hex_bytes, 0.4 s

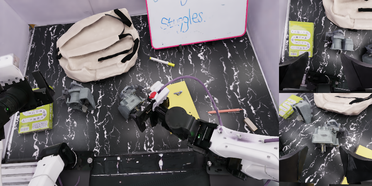R -39 600 179, -74 28 61, 67 20 72, 86. L -373 504 199, -16 71 69, 97 -1 24, 86. Camera 717, -7 93 36, 100 8 0

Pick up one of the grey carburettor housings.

7FB7DA9017F384A7FF000800800800800800800000
